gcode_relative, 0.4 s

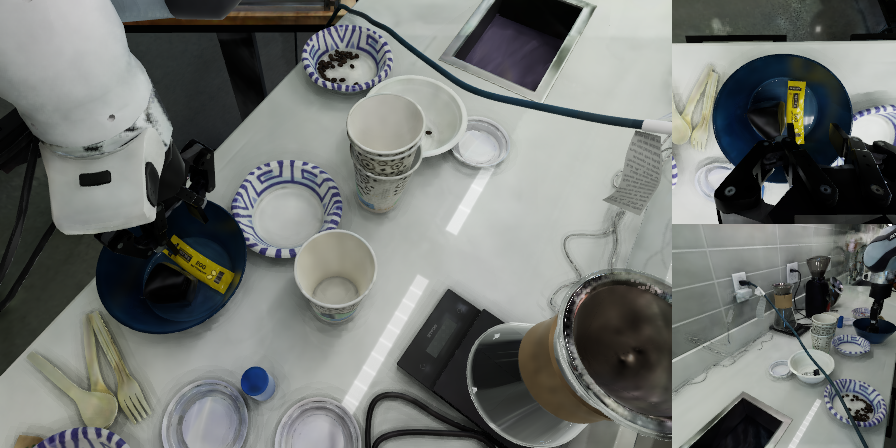R 736 66 89, -1 0 -100, -82 57 0, 46. Camera 959 240 540, -46 1 -89, 1 100 0

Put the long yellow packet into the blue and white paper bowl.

G91 G1 X0.2 Y-0.1 Z-0.4 A0.2 B0.2 C-0.1 S46.5
